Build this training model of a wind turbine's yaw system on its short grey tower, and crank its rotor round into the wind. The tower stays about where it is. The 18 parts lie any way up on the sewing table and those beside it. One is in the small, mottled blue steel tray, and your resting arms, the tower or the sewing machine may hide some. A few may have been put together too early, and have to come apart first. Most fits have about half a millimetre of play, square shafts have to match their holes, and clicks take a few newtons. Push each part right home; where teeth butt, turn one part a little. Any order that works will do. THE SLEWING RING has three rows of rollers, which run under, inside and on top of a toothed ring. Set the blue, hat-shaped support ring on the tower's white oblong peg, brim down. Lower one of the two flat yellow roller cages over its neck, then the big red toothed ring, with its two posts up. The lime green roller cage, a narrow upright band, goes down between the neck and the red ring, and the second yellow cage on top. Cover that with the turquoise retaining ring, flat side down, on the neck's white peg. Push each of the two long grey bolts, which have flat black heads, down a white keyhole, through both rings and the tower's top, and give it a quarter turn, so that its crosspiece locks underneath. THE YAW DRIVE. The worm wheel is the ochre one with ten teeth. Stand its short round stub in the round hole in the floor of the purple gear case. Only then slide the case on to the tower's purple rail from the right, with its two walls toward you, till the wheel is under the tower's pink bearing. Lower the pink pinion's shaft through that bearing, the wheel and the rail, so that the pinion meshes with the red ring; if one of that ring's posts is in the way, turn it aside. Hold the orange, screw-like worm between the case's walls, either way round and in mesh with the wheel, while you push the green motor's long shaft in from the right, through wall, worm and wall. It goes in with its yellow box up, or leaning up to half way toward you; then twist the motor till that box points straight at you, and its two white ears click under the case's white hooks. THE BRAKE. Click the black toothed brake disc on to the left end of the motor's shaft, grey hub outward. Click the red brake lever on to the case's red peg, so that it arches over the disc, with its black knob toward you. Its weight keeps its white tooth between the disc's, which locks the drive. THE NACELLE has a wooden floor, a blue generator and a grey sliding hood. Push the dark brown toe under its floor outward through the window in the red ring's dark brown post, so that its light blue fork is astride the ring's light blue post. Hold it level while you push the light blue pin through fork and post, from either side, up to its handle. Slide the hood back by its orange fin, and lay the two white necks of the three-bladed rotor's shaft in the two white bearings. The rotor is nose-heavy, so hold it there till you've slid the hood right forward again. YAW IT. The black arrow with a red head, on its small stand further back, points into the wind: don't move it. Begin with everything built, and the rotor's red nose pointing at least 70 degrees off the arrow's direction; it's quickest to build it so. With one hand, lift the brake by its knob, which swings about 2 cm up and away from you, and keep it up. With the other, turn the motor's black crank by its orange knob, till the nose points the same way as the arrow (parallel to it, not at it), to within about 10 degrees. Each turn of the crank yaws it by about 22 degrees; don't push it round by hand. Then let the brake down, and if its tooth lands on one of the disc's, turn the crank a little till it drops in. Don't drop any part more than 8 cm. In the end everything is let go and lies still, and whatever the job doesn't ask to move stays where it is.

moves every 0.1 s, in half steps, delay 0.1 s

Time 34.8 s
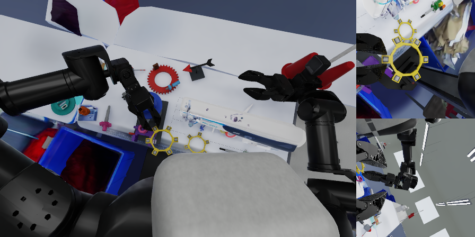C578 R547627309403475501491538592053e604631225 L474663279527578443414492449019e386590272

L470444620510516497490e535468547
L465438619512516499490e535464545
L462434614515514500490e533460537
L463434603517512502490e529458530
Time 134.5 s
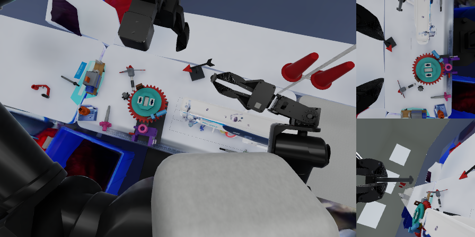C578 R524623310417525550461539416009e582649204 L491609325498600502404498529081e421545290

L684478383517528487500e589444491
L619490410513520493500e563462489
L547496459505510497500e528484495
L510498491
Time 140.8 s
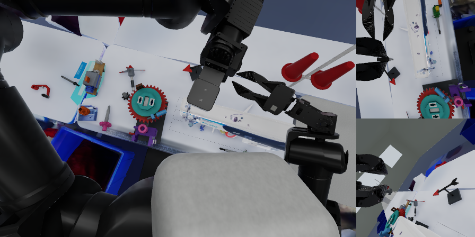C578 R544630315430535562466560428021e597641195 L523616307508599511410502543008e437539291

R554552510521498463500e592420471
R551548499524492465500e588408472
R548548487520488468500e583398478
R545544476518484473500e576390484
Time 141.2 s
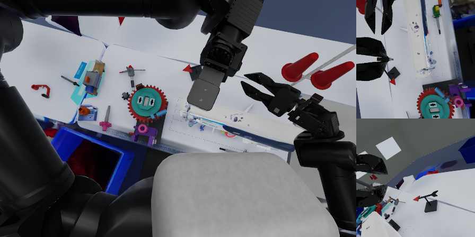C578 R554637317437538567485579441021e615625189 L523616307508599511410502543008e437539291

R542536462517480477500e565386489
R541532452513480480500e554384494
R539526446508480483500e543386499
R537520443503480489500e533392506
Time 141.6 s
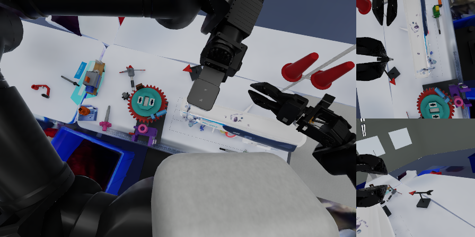C578 R561642309433539563505587452021e627603187 L523616307508599511410502543008e437539291

R535512445502482491500e523402508
R532508448500484492500e515416509
R527502455497488495500e509430510
R523500469497492497500e504450507
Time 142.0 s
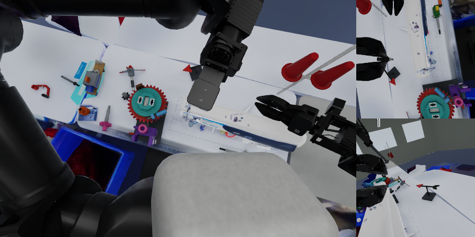C578 R566643298427541554515588455021e632584189 L523616307508599511410502543008e437539291

R517498485e501472504
R509504494e501488504
R506504498
R504500501
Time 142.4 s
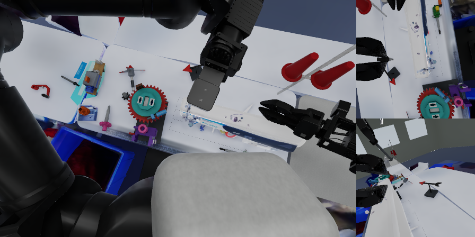C578 R568642294426542552517587454021e632578190 L523616307508599511410502543008e437539291

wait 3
R507498494500498500500e500496500
R517494477498494501500e499468504
R529484455496490499500e497432513
R539474438491488498500e491400521
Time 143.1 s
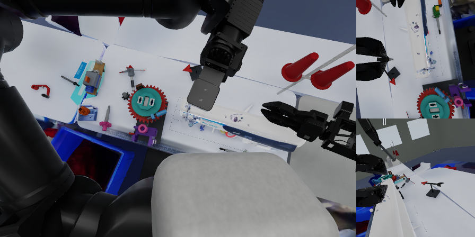C578 R570640291423541550517587455021e632573191 L523616307508599511410502543008e437539291

R547460429488488501500e481384530
R547448429484488502500e471380541
R543442437480490501500e463388547
R533438454480494501500e458404546
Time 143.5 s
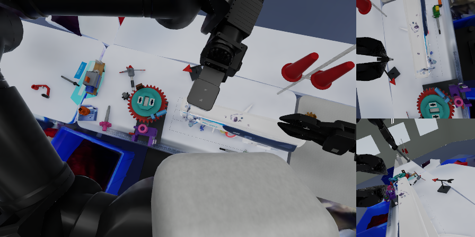C578 R578630277418542539519584449021e628552196 L523616307508599511410502543008e437539291

R525446471484498502500e461426541
R515466486490500501500e474456528
R506492492e489482511
hold
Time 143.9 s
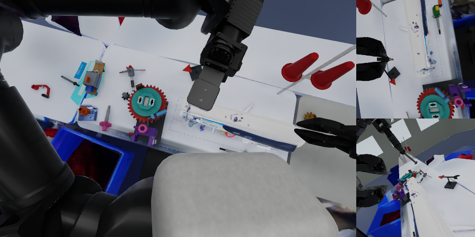C578 R582620272417545533520579442021e622538203 L523616307508599511410502543008e436539291

hold
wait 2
L473508507497496503493e485504500
L407534523486486510493e450514497
L330566529474474517493e407528492
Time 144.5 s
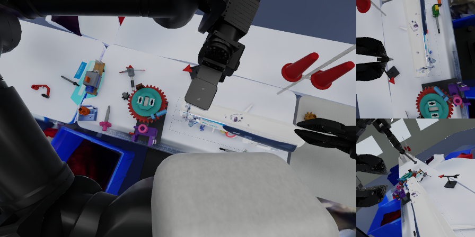C578 R582620272417545533519579442021e621538204 L519618308506599509409502542008e433540291

L284586512462468520493e379542482
L285588478457468518493e377550473
L325576457459472511493e395550470
L392550458470482504493e431536475
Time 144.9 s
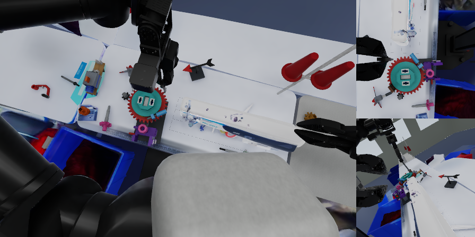C578 R582620272417545533519579442021e621538204 L480633307495599484403499523008e414547288

L455522479486492502493e470514487
L490504494
hold
hold
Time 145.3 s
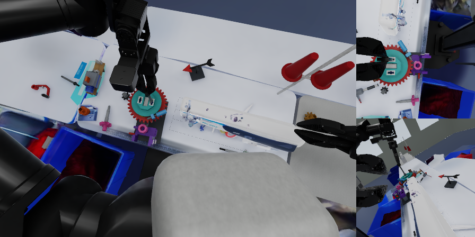C578 R582620272417545533519579442021e621538204 L471637304495596474402500518008e406551285

hold
L499506498
L498512499
L500512500
L500510500501500502493
L500508500
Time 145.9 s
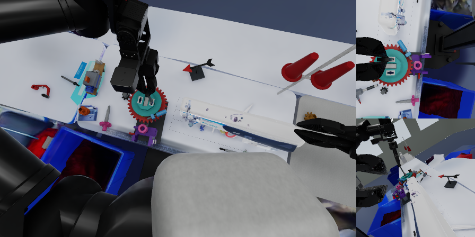C578 R582620272417545533519579442021e621538204 L471639303494596474402499518008e406552285

L499508498
L499510498
L499510498
L499510498
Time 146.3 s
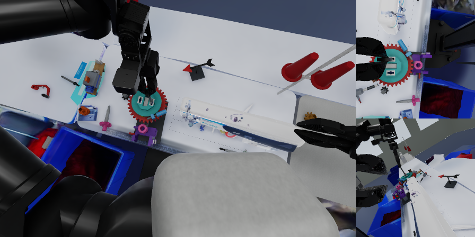C578 R582620272417545533519579442021e621538204 L471640303494597475402498518008e407552286

L500510500
L498510501
L498508501
L498506501
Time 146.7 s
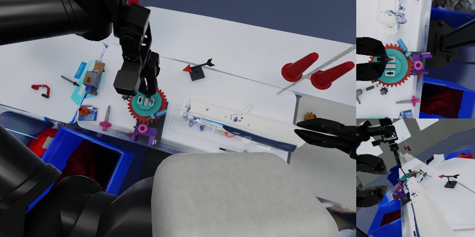C578 R582620272417545533519579442021e621538204 L471641303494597475402499518008e407552286

hold
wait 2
L500526500
L500548500
L498558499
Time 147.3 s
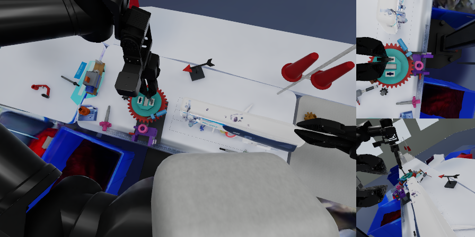C578 R582620272417545533519579442021e621538204 L471645304494597475402499518008e407553287

L498552499
L499536498
L499528498501502502493
L499528498
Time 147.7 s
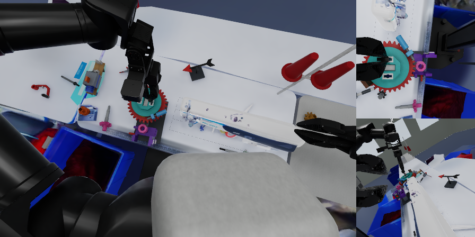C578 R582620272417545533519579442021e621538204 L471654303494597475402499518008e408557289

L500526500
L498522501
L498518501
L498516501
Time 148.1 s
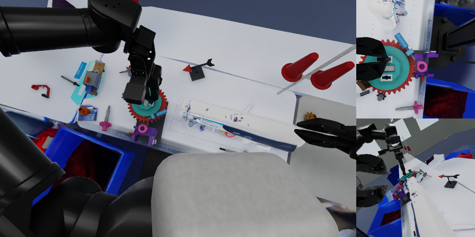C578 R582620272417545533519579442021e621538204 L471658303493597475402498519008e409559290

L498514501
L498512501
L498510501
L498510501
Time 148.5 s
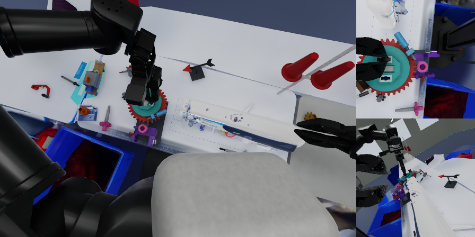C578 R582620272417545533519579442022e621538204 L471660303493597475402498519008e410559290

L500510500
L500510500
L498506501
hold
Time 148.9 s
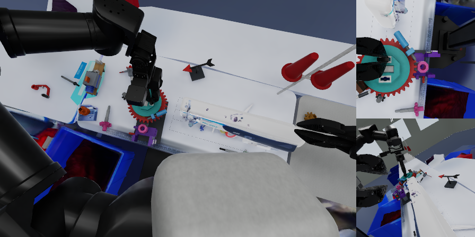C578 R582620272417545533519579442022e621538204 L471662303493597475402498519008e410560291

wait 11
L500502500501482502493
L500502500501466502493
L498502501500460500493
L498502501500460500493
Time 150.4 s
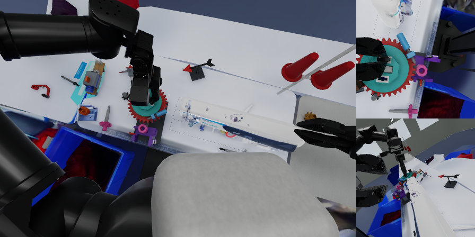C578 R582620272417545533519579442022e621538204 L471662303496597474400497504008e407560289

L500502500500460500493
L500502500500460500493
L498502501500460500493
L498502501500460500493
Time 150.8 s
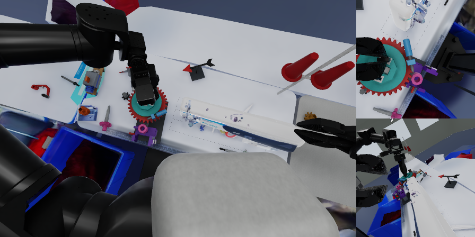C578 R582620272417545533519579442022e621538204 L471662303503597474403497476008e401560285

L498502501502460499493
L500502500502460499493
L500502500500460500493
L498502501500460500493
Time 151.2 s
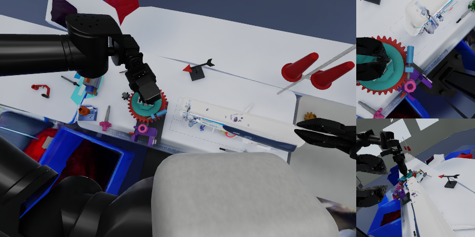C578 R582620272417545533519579442022e621538204 L471662303510597476414497449008e396561281

L498502501500460500493
L500502500500460500493
L500502500500462500493
L500502500502462499493
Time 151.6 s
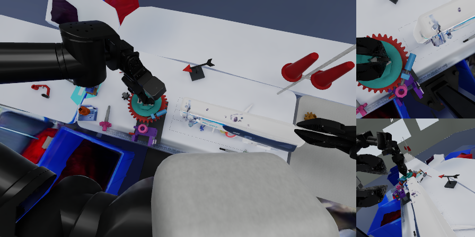C578 R582620272417545533519579442022e621538204 L472662303517597480432496427008e393562278

L498502501502460499493
L499502502500460500493
L501502502500462500493
L499502502501462502493
